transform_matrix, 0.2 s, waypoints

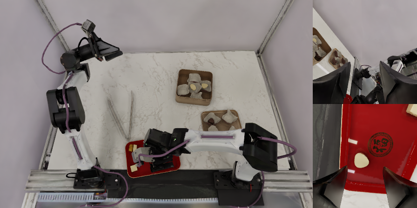R 80 29 68, -9 42 -90, 95 32 6, 63. L 443 194 353, 26 -95 18, -50 3 87, 51. Camera -160 11 969, 49 3 -87, 1 -100 -3
right matrix: -0.312 0.946 -0.088 0.080 0.849 0.319 0.422 0.029 0.427 0.057 -0.902 0.068; gripper: 0.063
left matrix: 0.829 -0.495 0.259 0.443 0.314 0.029 -0.949 0.194 0.463 0.868 0.179 0.353; gripper: 0.051

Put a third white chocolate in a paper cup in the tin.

right matrix: -0.298 0.952 -0.073 0.078 0.851 0.300 0.431 0.033 0.432 0.067 -0.899 0.067; gripper: 0.064
left matrix: 0.826 -0.499 0.262 0.443 0.317 0.027 -0.948 0.194 0.466 0.866 0.180 0.353; gripper: 0.052
